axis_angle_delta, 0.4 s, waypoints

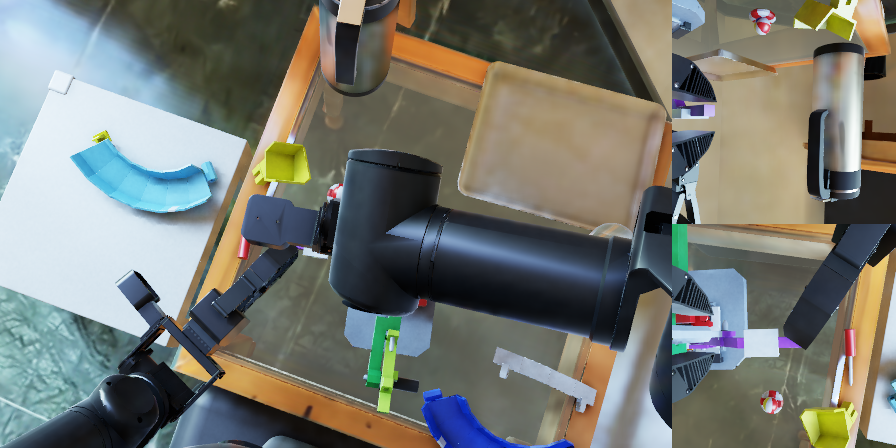R 304 35 180, 0 4 -100, 99 15 1, 31. L 289 121 150, 90 -44 -1, 0 -1 100, 25. Camera 172 16 1086, 18 6 -98, 31 -95 0

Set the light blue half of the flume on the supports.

right position: 1.7 1.1 4.5; rotation: 0.69 -0.39 0.61 4.7; gripper: 3.1
left rotation: 0.77 -0.20 0.60 0.8; gripper: 2.6
